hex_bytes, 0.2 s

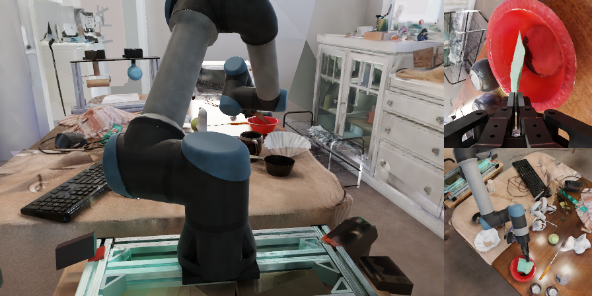R 126 346 1398, 29 69 66, -49 70 -52, 2. Camera 440, 0 34 94, 100 0 0

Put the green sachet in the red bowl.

81686785F7FB7F97FAFA6
